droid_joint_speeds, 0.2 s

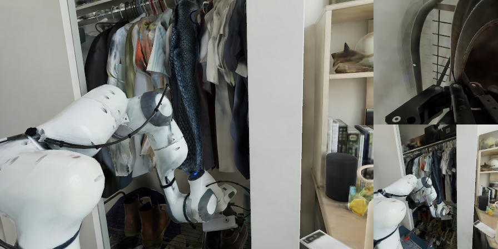R joints 15 65 -21 -108 8 196 -11, 663 -117 -136, 44 -28 -86, -12 92 -36, 6. Camera -150 -413 481, 83 53 -17, 53 -85 -7

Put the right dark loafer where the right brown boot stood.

[0.01, 0.15, -0.01, 0.12, 0.03, 0.00, 0.04, 1.00]
